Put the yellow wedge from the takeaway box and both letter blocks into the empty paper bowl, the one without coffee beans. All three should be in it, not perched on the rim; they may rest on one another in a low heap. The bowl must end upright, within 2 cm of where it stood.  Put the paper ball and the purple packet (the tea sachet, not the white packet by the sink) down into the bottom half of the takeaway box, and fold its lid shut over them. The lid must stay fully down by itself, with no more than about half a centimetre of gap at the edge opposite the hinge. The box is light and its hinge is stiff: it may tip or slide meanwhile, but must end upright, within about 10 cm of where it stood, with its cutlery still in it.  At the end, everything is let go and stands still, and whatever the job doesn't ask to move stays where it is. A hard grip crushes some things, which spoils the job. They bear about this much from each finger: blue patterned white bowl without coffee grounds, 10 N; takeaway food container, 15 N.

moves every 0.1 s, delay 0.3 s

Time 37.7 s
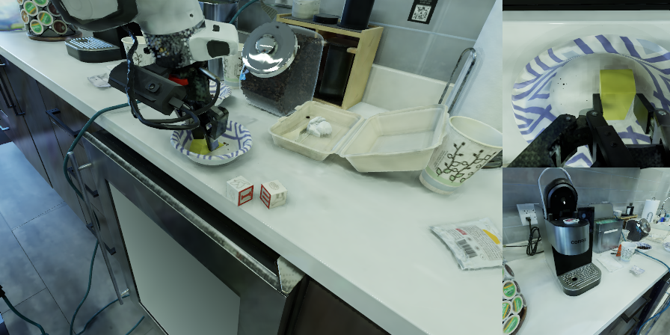C536 R484578370518596520427500568037e379448337

R518468453491506508511
R517479457492505508509
R519488458492505508511
R520493459492505508510
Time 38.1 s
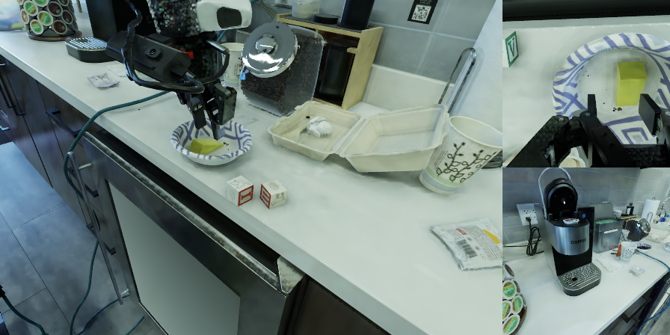C536 R487567362514598515429499571051e376446335

R522496461491505508508
R519499470492504507500
R518500475493504506500
R516501478494503505500
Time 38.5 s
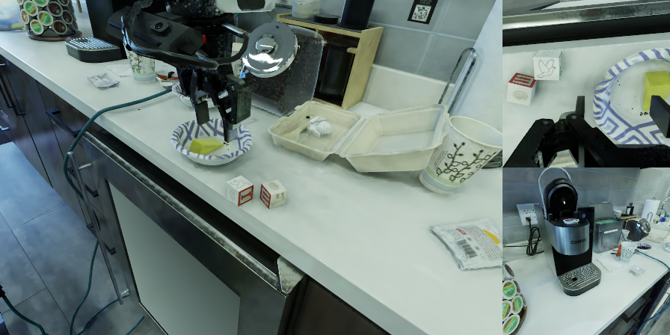C536 R491561350509599510433499574066e377446333

R514501478494503505500
R513500479494503505500
R512500481494503505500
R511499483494502504500
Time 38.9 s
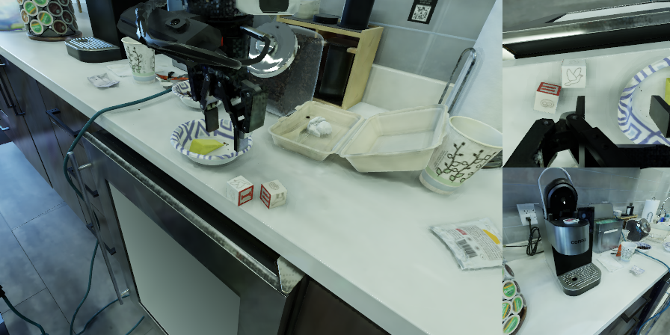C536 R495561343505600507435499576066e381449333

R510499484494502504500
R509499484494502504500
R508499484494502504500
R507499486495502504500
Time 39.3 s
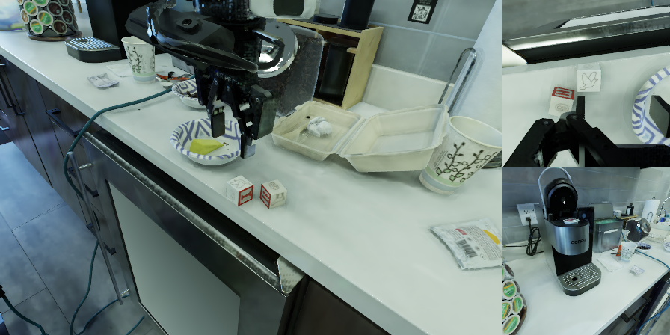C536 R497561339503600505436498577066e384450333

R506499488495502503500
R505499490496502503500
R503499492496501503500
R503499492496501503500
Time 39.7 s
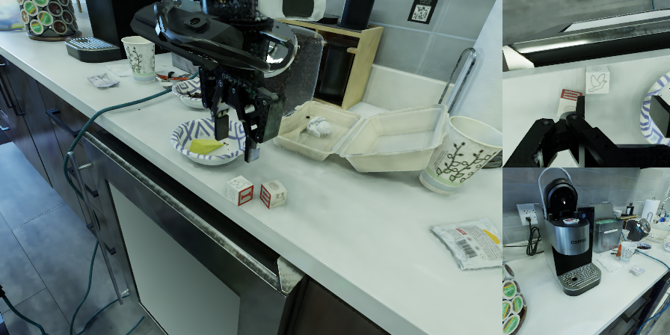C536 R498561337502600504436499577066e385451333

R502499493496501502500
R503499494496501502500
R502500496497501501500
hold
